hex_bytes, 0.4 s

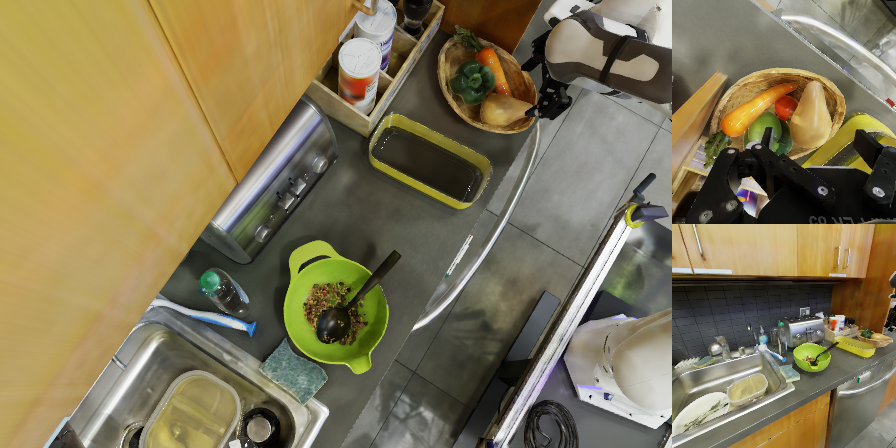R 357 1057 517, -29 96 0, 1 0 -100, 87. Camera 1194, 0 97 24, 100 0 0

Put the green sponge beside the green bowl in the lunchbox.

3C9AF27DB84494993A001
